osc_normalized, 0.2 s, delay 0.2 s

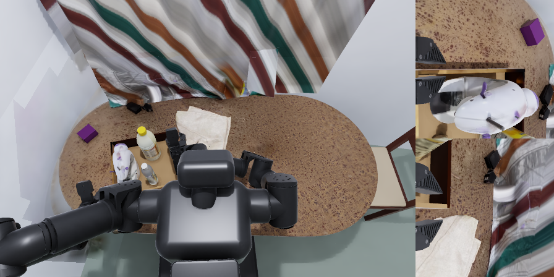R 416 146 128, 78 20 -60, 25 -97 -1, 40. L 152 430 129, 61 10 -79, 18 -98 2, 20. Camera -170 -11 1206, 47 0 -88, -2 -100 -1

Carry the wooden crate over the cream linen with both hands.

[-0.005, -0.007, 0.037, -0.002, -0.016, 0.001, 0.27, -0.016, 0.038, 0.031, -0.001, -0.001, -0.010, 0.63]
